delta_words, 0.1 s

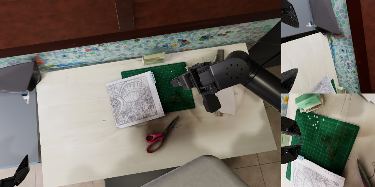R 150 947 284, -27 94 23, -85 -12 -51, 20. L -415 796 -3, 16 59 79, 98 2 -21, 92. Camera 1022, 0 97 23, 100 0 0

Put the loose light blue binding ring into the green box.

R left 5 up 5 away 1 tipnear 3 cw 14 tipleft 1 close 6
